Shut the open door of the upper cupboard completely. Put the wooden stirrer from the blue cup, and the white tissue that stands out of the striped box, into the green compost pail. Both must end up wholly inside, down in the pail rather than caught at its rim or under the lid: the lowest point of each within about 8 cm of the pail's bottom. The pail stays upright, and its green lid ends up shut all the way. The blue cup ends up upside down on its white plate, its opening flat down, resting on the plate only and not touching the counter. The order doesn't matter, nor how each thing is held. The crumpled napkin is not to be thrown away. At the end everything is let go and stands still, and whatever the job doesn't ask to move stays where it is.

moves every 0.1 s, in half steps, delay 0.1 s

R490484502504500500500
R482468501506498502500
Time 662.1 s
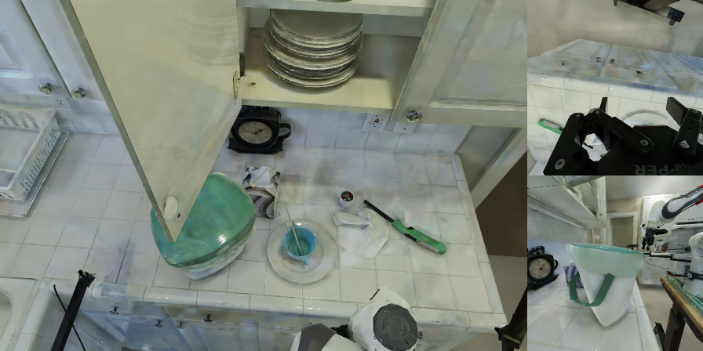C554 R552739306503598521400505494088e497653186

R456426505514496504486
R432386506522494507486
R412350505530490507478
R400330501534490509488
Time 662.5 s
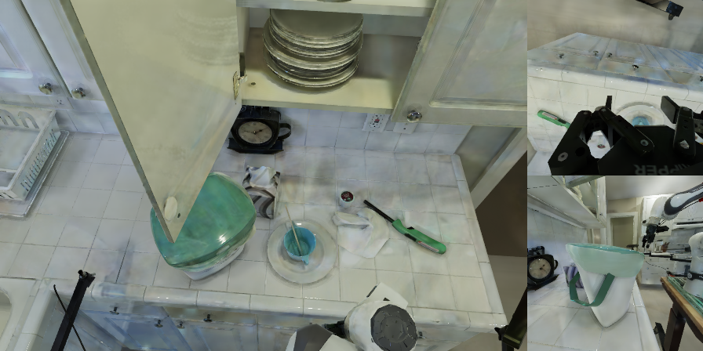C554 R547730308502596527400504492075e496657181

R394326499536490509478
R392328497534490511486
R394332497534490511477
R396334497532490511484
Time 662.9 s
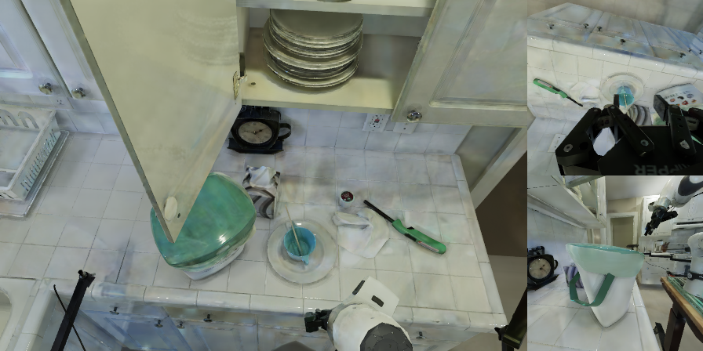C554 R533705310497590544401503487053e496668170

R398336497530490511481
R398336497530490511489
R398336499530490511479
R398338499528490511489
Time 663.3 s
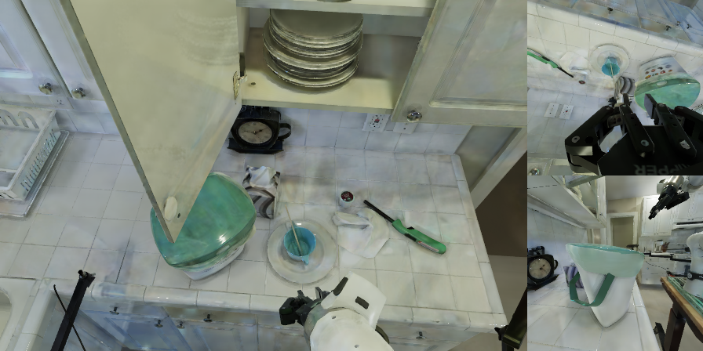C554 R519681311491581559402502483030e499674165

R400342499528490511479
R404344501526490511488
R416360502524490511483
R428376506522492509492
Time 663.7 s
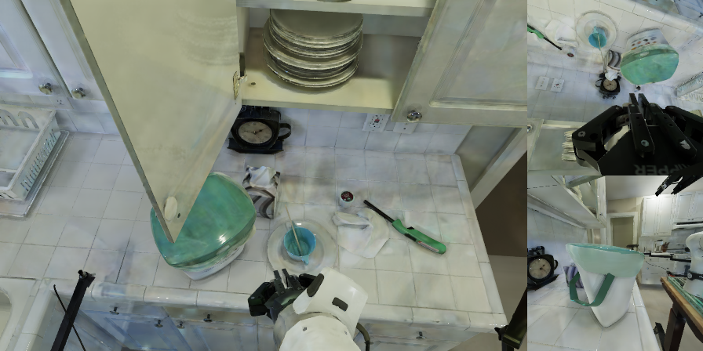C554 R505658311485570569402502478009e502675164

R448408511516494508492
R462434515510496506500
R476458515506496504500
R484474516
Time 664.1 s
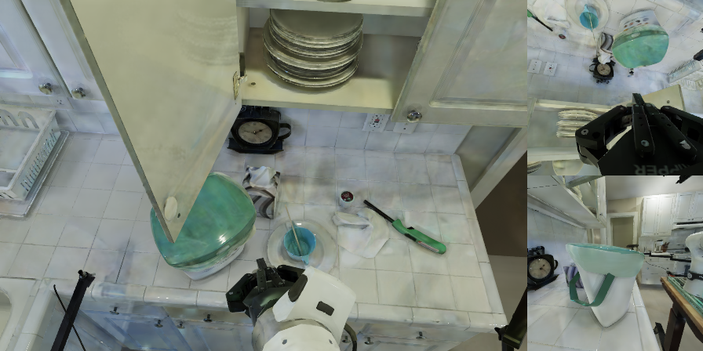C554 R498645310482564575403501475000e503675164

R488482514
R488484512
R490486510
R490486510
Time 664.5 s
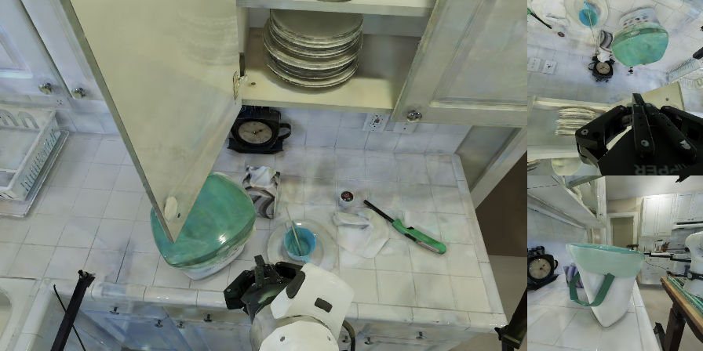C554 R497644311481564575403501475000e504674165

R492488508
R494492506
R496496504
hold
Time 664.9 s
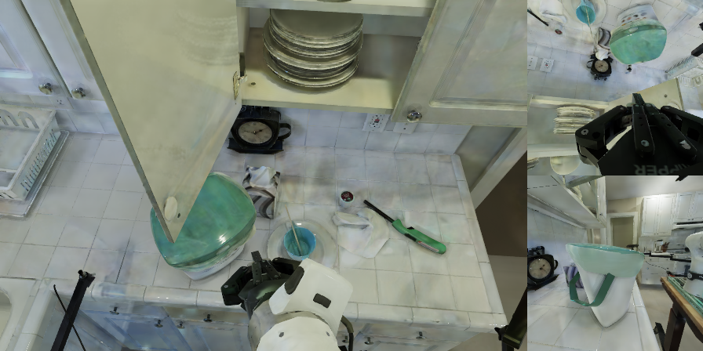C554 R496643312480563575403501474000e504673166

hold
hold
hold
R490500500500506500500
R480500501500512500500
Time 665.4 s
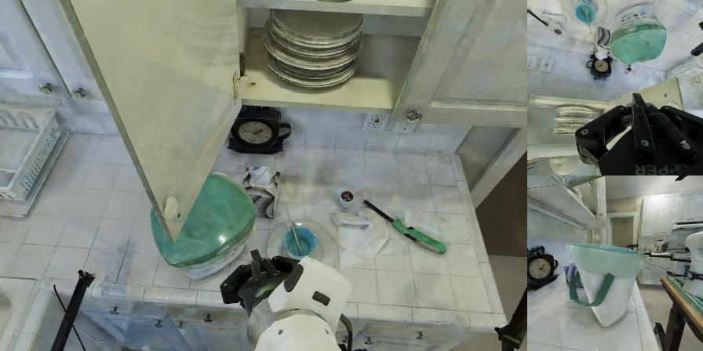C554 R496642313480563575403500474000e504672166

R452500507502526500500
R432500512504538498500
R418502516504548496500
R415504518504556496500
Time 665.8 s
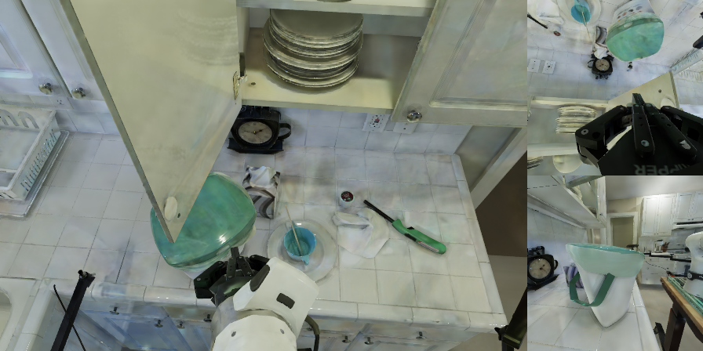C554 R486642314487562577401499484000e499672166

R417502518504560496500
R419498518504562496500
R419496518504560496500
R420496514504560498500
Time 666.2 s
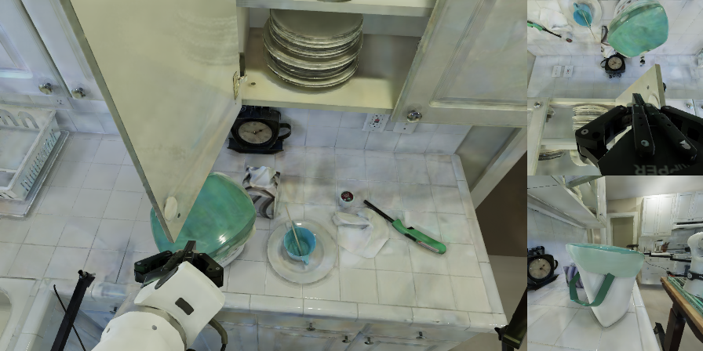C554 R469642317508560579401500511000e481674169

R420496512502562498500
R418494512500562498500
R421490520500560496500
R425488528500558496500
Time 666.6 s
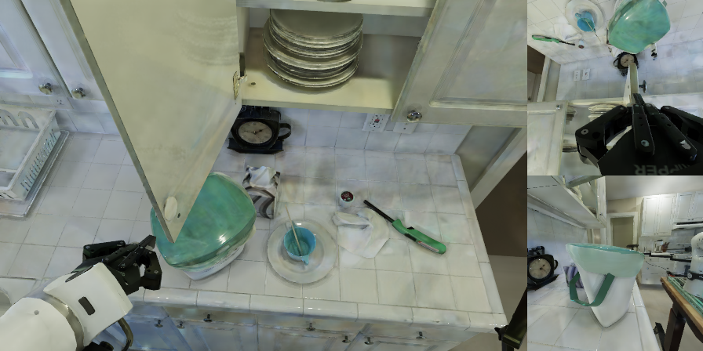C554 R452643319529558576407498537000e463676177

R446486558498544496500
R464486587498532496500
R501486598496520498500
R529488599494514500500
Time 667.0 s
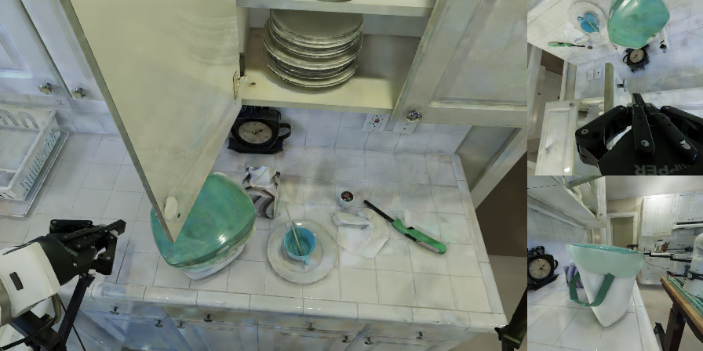C554 R440642328544556571415498553000e450675190

R550490577494508500500
R556490560
R557492534
R556494512
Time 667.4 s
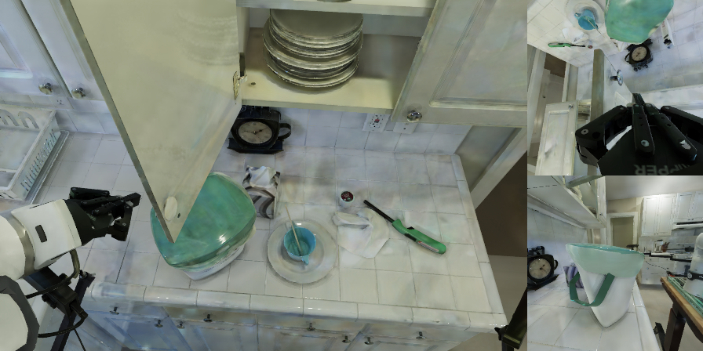C554 R445642340544558568417497556000e448670200

R560494500498500492500
R564498492498500490500
R576502484498500490500
R589504477498498490500
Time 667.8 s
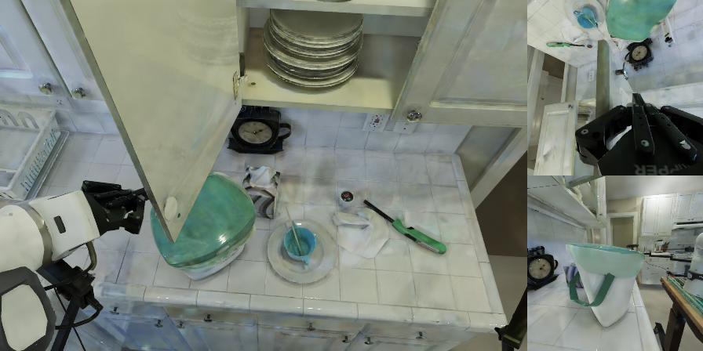C554 R450641341543559568417496556000e450669199

R615504471498496490500
R645504468500496490500
R675504473500496490500
R693506479500494488500
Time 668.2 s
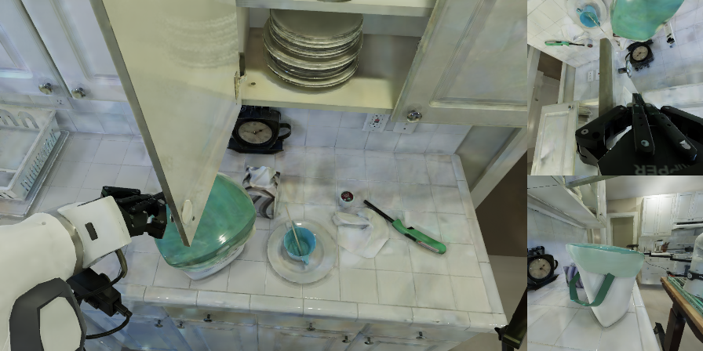C554 R460640338539560570415495552000e454668194

R698510488500494488500
R696514494498492488500
R688516503498492488500
R678518513498490488500
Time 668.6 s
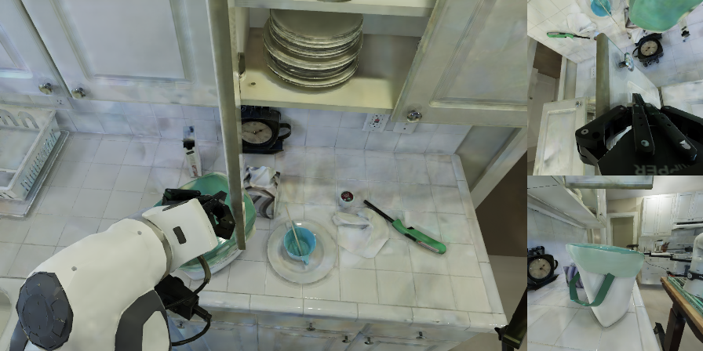C554 R485639338536559573412495548000e460666190

R669518527496490490500
R665518539496488490500
R661518551494488490500
R658518563494486490500
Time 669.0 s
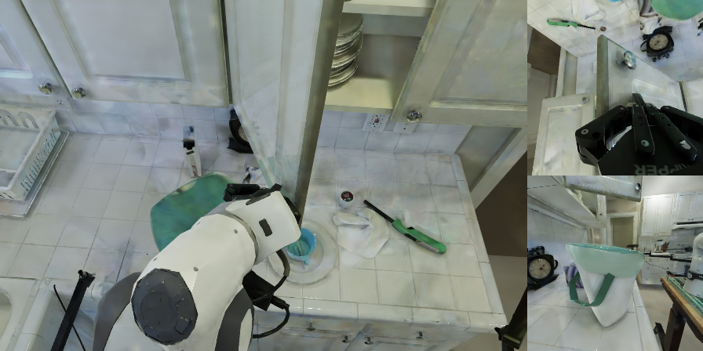C554 R508639343533557575410495543000e467660191

R650516574494484492500
R644516584494482492500
R631510596494480492500
R621504605496478492500
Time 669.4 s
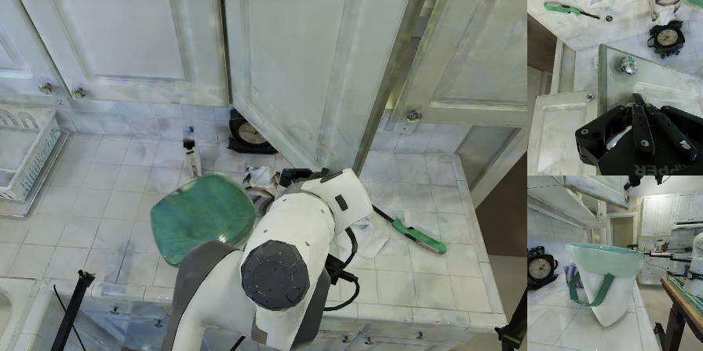C554 R529641353528557577407496536000e477651199

R611500617496476494500
R602498627496476494500
R592496635498476496500
R584492640498476496500
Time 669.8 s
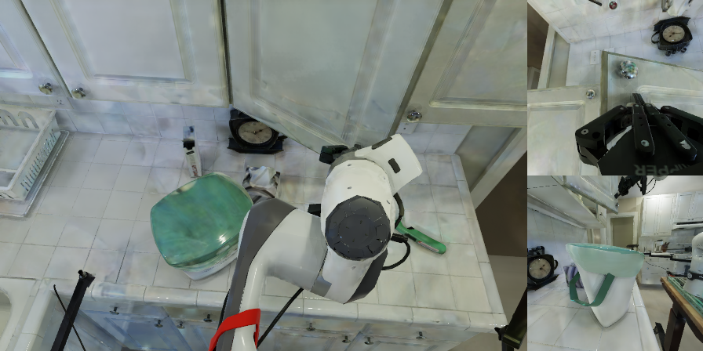C554 R545643369521557579404498527000e491642213

R570492638498476496500
R560488634500478494500
R547488619500480494500
R539486605500482494500
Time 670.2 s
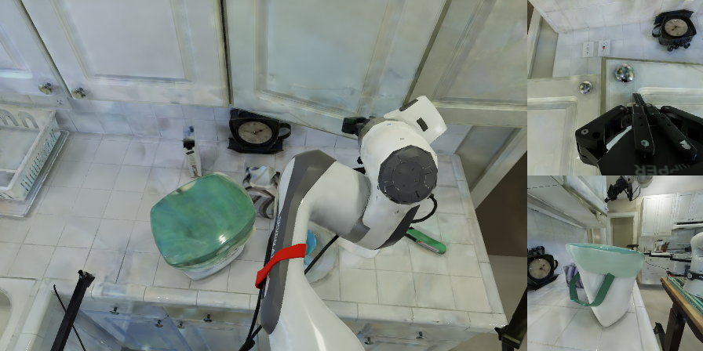C554 R555643388513558581402497518000e503639231

R530486585498482496500
R524488569498484496500
R519488547496486496500
R513490532496490496500
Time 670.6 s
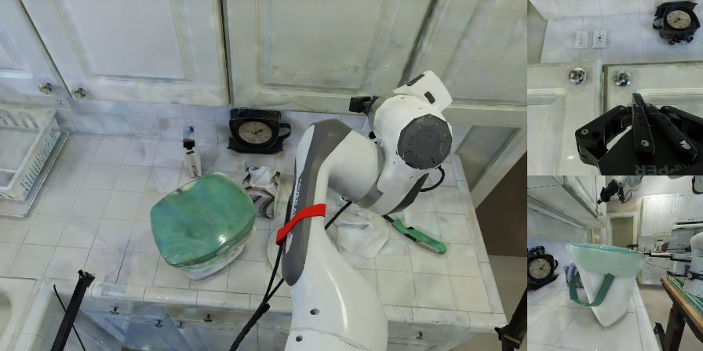C554 R559643402508557582401498512000e509640244

R509492520496492496500
R508492514496494496500
R508494510496494496500
R508496510496494496500
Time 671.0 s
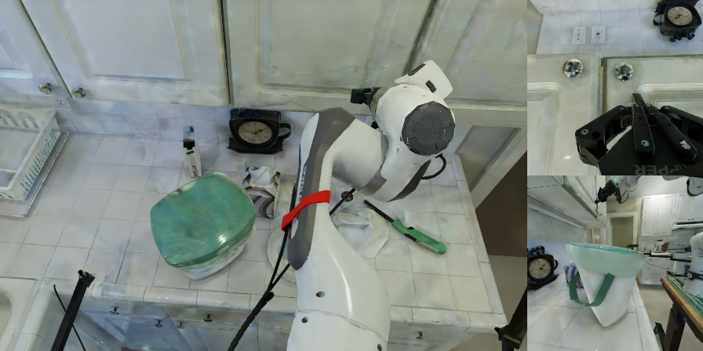C554 R559642407507556582401498510000e511641249

R510498512496496496500
R509498518498496496500
R509498522498496496500
R509498526498496496500
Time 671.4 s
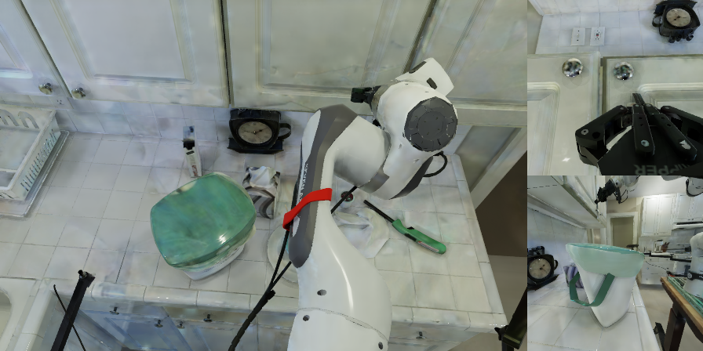C554 R559642407506558582400497510000e511641250

R509498526500496496500
R509498526500498494500
R509498526502498494500
R509498526502498494500
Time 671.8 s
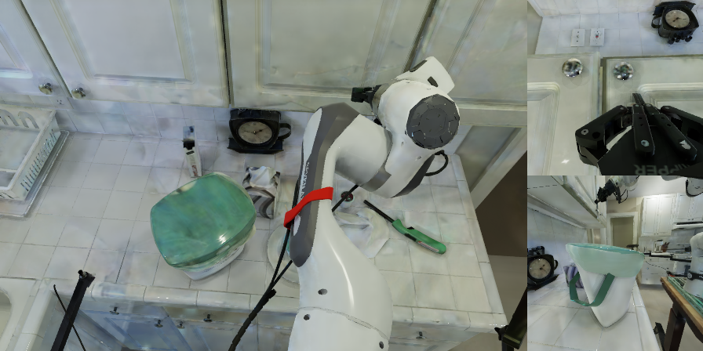C554 R559642407506558581400497509000e511641249

R509498526502498494500
R509498526502498494500
R509498526502498494500
R509498526502498494500
R504500510
R498504496500498496500
R481516451500498500500
R465528407498498502500
R446550364494488506500
R433566330488480510500
R427582312484472512500
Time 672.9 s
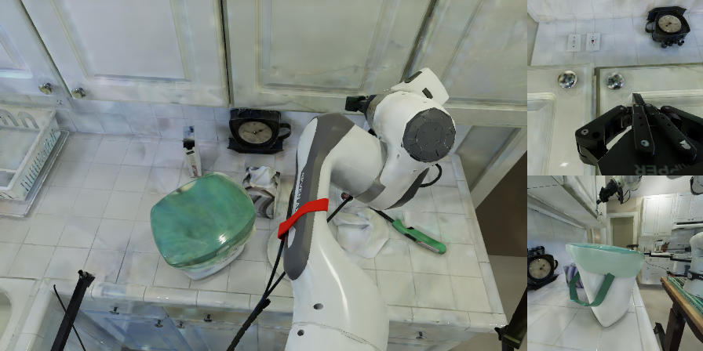C554 R555645400502559581400494507000e509640243

R421596306480468515500
R413604315479466519500
R407610329479464521500
R396614349477466525500
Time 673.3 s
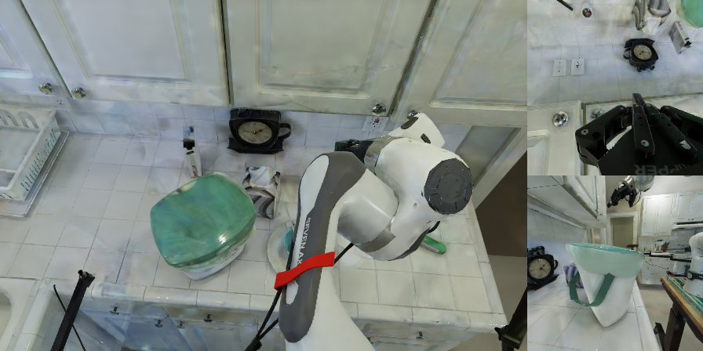C554 R544657378486566574401484495000e504639225

R390616365475466529500
R379620387473468535500
R375622402471470539500
R370624416469470543500
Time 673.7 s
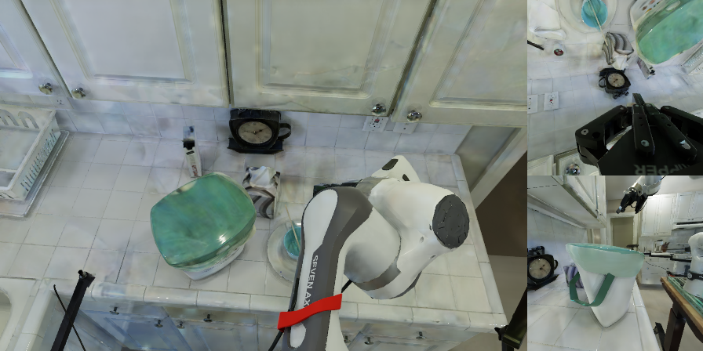C554 R528673363464571560407467484000e503641214

R368622424469472545500
R370620428467474547500
R372618432467474547500
R382616441469476549500
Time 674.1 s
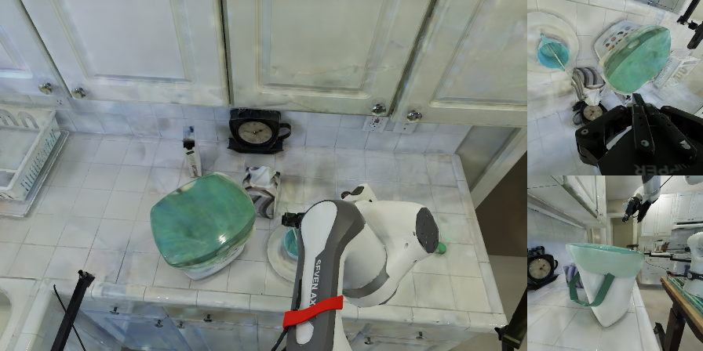C554 R508692354441569541420443481000e505641214

R389612447472480553500
R403606457480486559514
R413602464484492564510
R429596474490498570520
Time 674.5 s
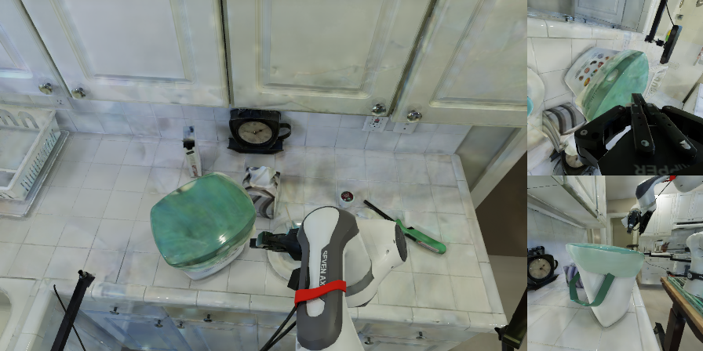C554 R490709349421555527441421485007e508640221

R439590480494504574511
R450584489498510574521
R456580493500512574513
R464568495502512566519
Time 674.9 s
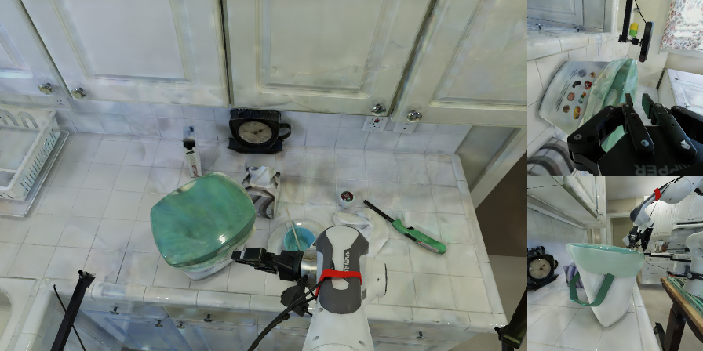C554 R480724347407523527474404491027e511639236

R470558497502512558510
R480540499503508542510
R488522498503506530500
R494502496505504518500
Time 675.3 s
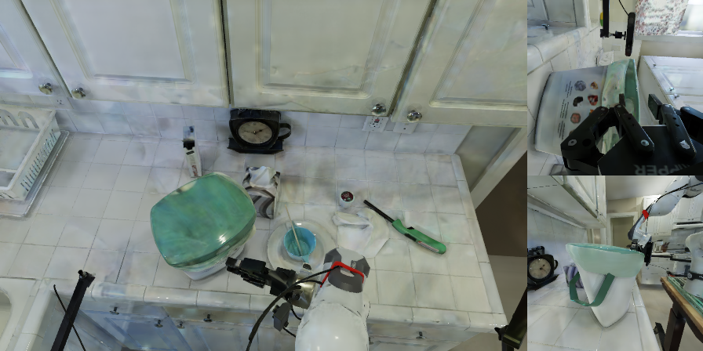C554 R475735348406498533500400494043e513642254

R500488494506502510500
R502478494508500506500
R502476494508500506500
R502476494508500504500
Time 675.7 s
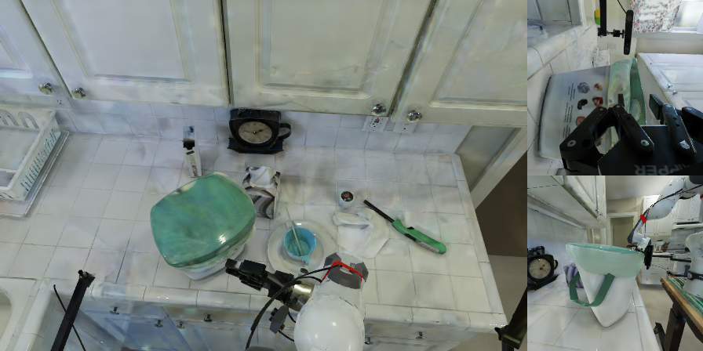C554 R475737348406494534504400495044e513644259

R502478492506500504500
R500484494
R500488494
R498490494
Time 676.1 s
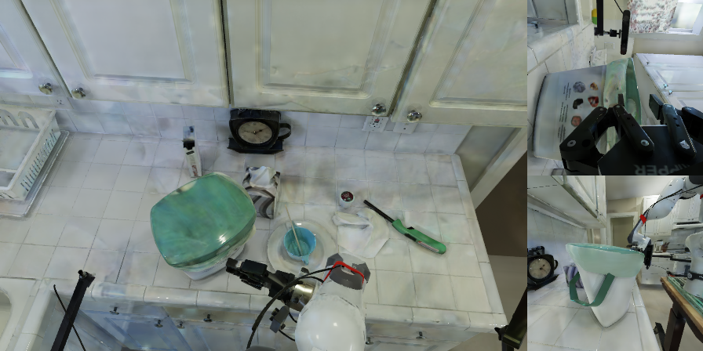C554 R475735348406492534506400492044e513644259

R498494496
R498494496
R498496496
R498498496
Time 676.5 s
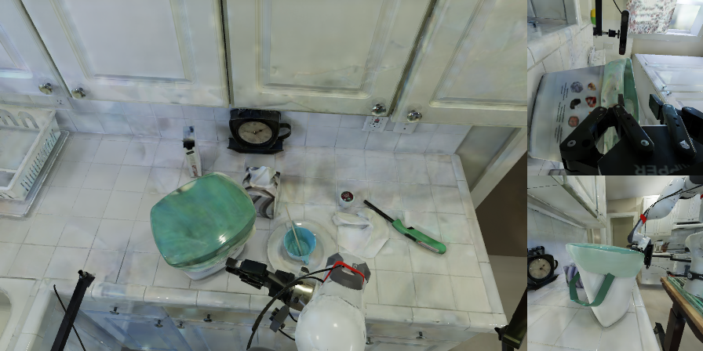C554 R475734348406491534506401491044e513644259

R500502494
R500502496
R500504496
hold
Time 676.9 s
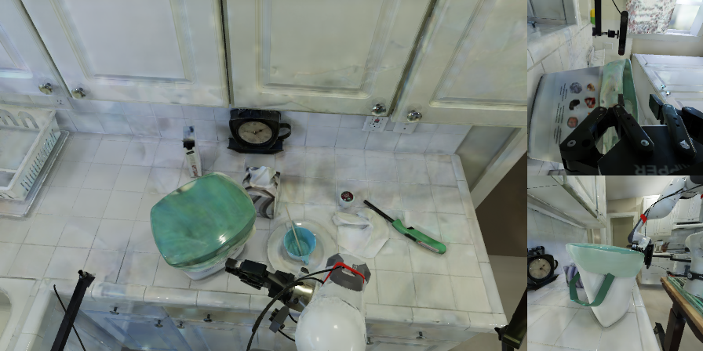C554 R475734347406491534507401491044e513643258

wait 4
R488498508
R474496511
R449492521
R427488528
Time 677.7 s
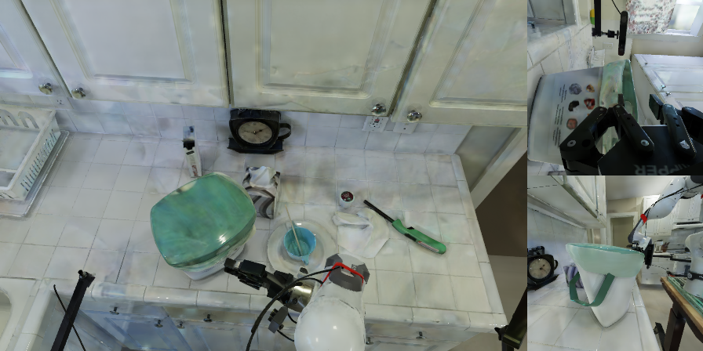C554 R474733347406491534507401491044e512643258

R425490528
R435492524
R453496519
R468496517
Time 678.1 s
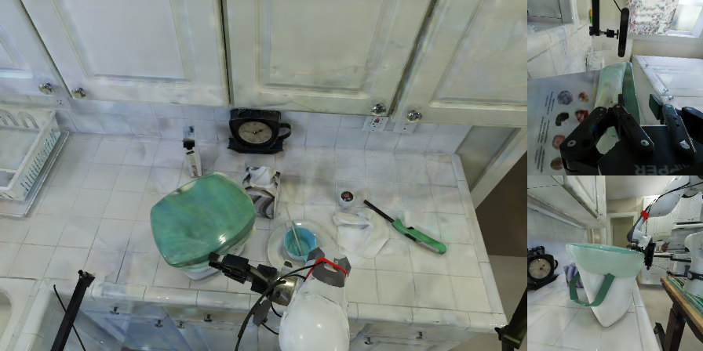C554 R463732351406491533506401490044e510643257

R480498515
R488500512
R494500510
R496500510
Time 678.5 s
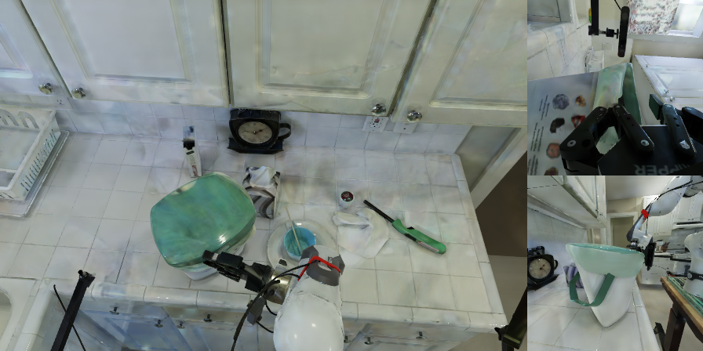C554 R461731352406491533506401491044e509643257

R496500510498502500460
R496500510498502500460
R494500508498502500460
R496500504498500500468
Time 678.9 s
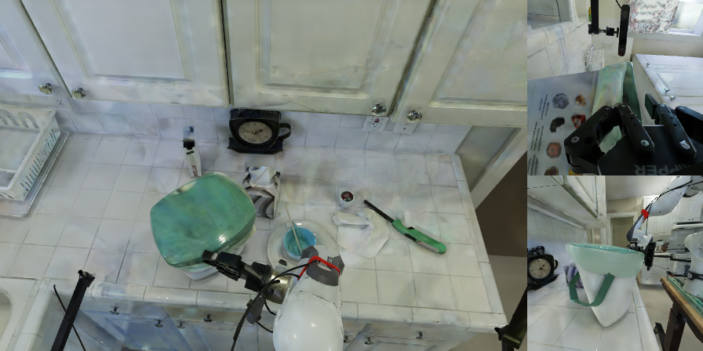C554 R460731352406491534506401491027e509643257

R498498504500500500477
R500498504500500500486
R500500502500500500489
R500500502500500500489
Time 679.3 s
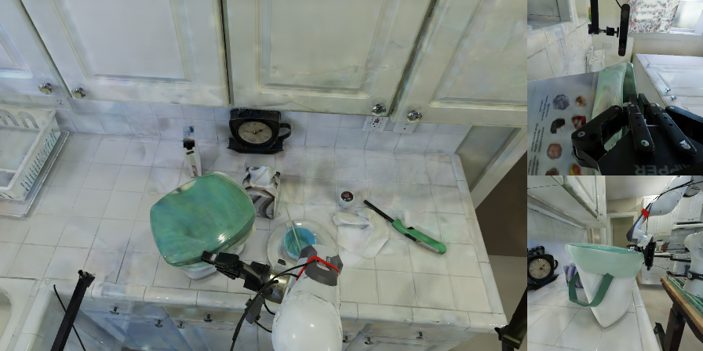C554 R460731352406491534506401492011e509642256

R500500502500500500489
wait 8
R502488500494500496490
R502474500486500492490
R504446498475500481490
R506420492463500473490
R504404488455498467490
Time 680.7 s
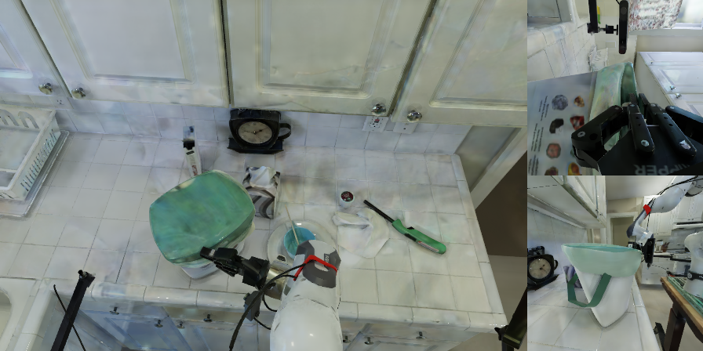C554 R459728354406498535502400499011e509641250

R502396486453500463490
R498398492453500463490
R492402500453500465490
R488408512453498465490
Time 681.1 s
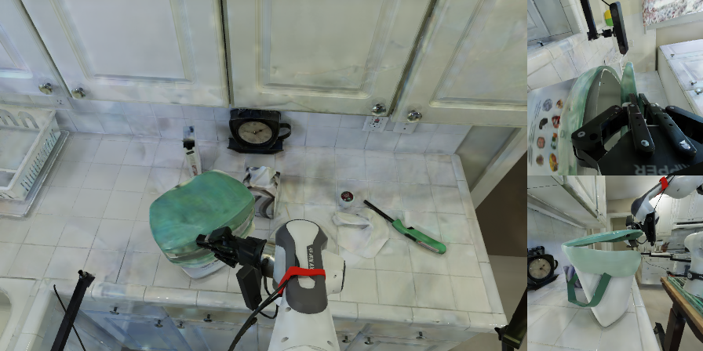C554 R459712355408523533485404524011e509639230

R483412522453498467490
R477418531453496467490
R473422539453496467490
R471428549451496467490
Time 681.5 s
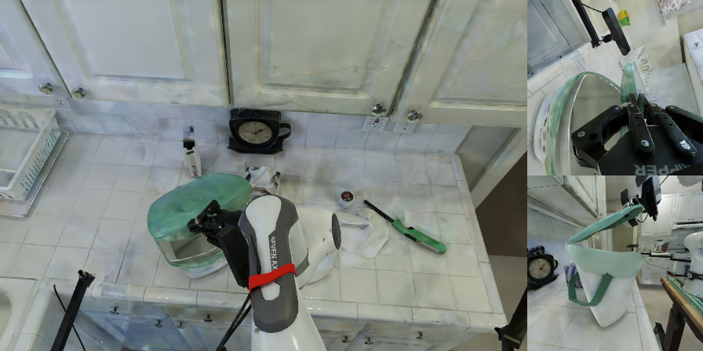C554 R456698357415545526470417546011e507639225

R466434557449494467490
R466444563449492467490
R468454569451492469490
R474468569455492471490
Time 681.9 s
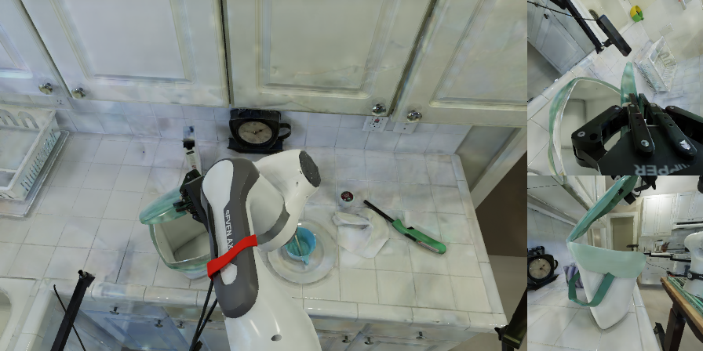C554 R450685363424563514459435564011e505639233

R480478567459492475490
R488488556467492479490
R493494546473492481490
R501502530480492485490
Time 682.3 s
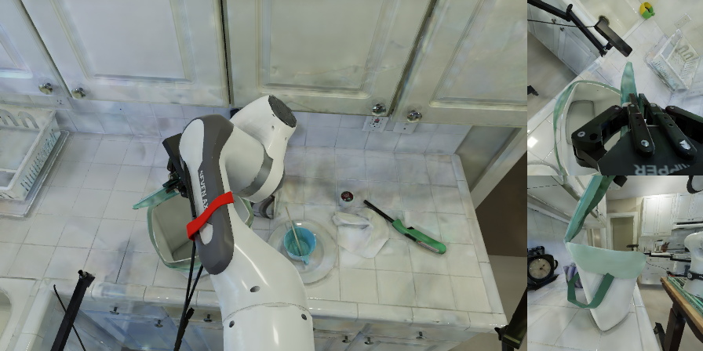C554 R445679371430572502453452574011e503640249

R505508518486492490490
R510512508490492492490
R514512504494494494490
R514512500494494494490
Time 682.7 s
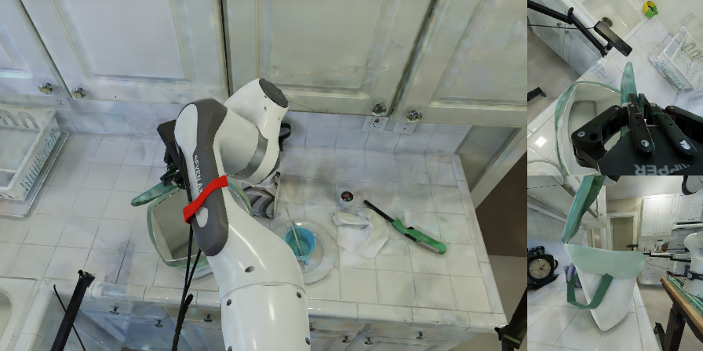C554 R444679374432573498451456575011e502642256

R514512498494494494490
R514514500496494494490
R514516502496496496490
R514516500
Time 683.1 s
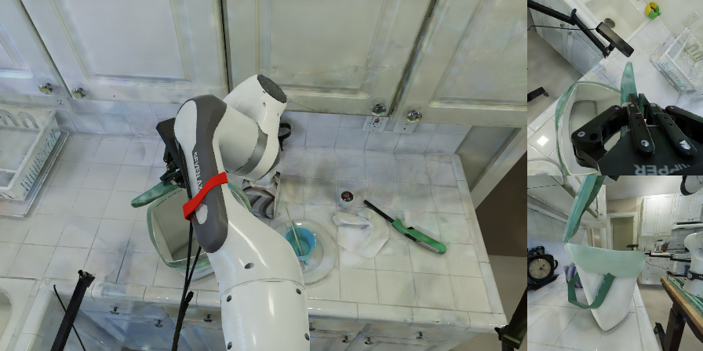C554 R444678373433574496449458575011e502643258

R512516500
R510516498
R508518496
R508518496
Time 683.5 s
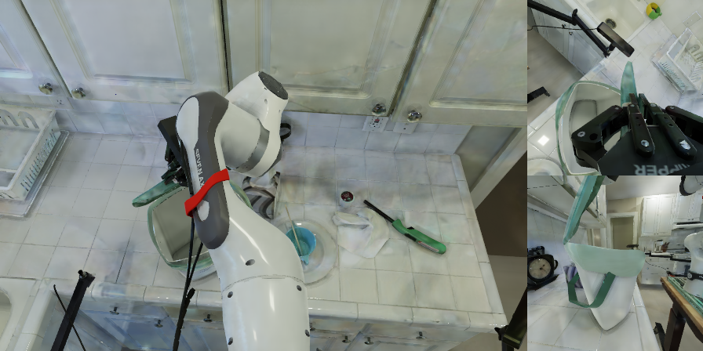C554 R445678374433574495448458575011e502643259

R508518496
R508516496498500496516
R508516496498500496516
R508516496498500498515
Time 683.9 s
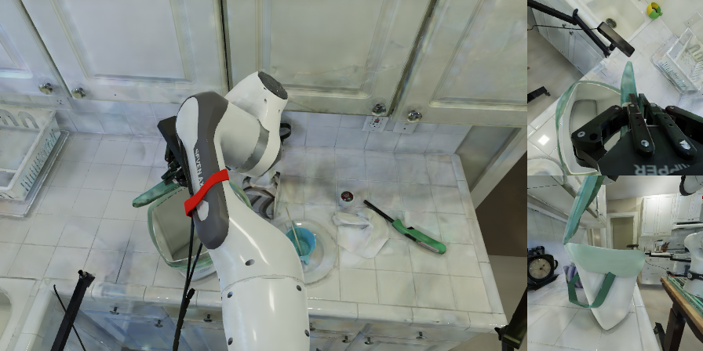C554 R445679374434575495448459575015e502643259

R496508498500500502507
R490500496
R488496494
R490494494
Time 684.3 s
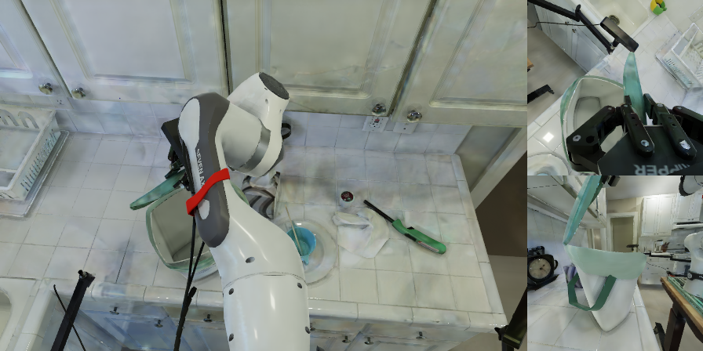C554 R447681374435576494447461575026e502643260

R490494494
R492494496
R494494496
R498494498
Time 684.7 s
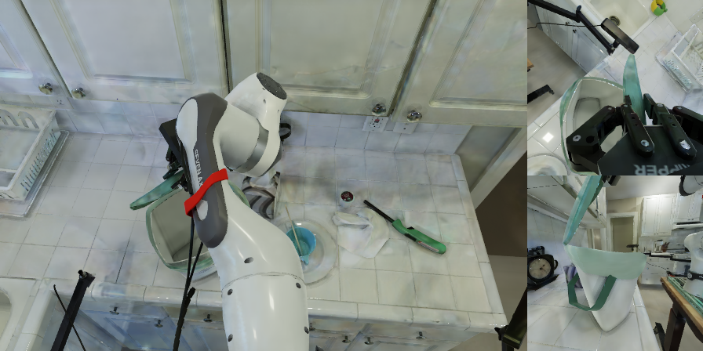C554 R446681374435576494447461575026e502643260

R502484494
R508474490
R541474481500502502507
R571478474500502500507
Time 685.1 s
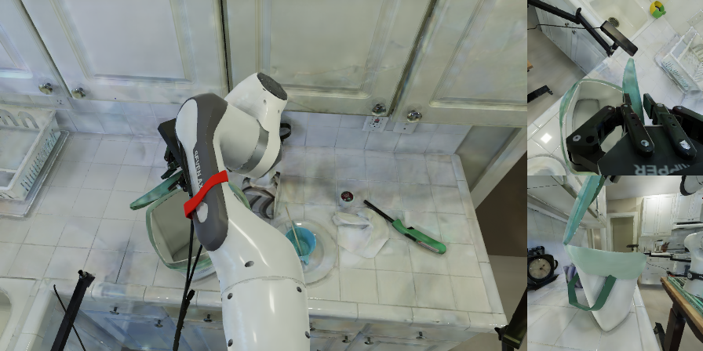C554 R446678373435575495447459574027e502643258

R605498471500500500505
R627518470502498498500
R626546486514492490500
R620568501527486483500
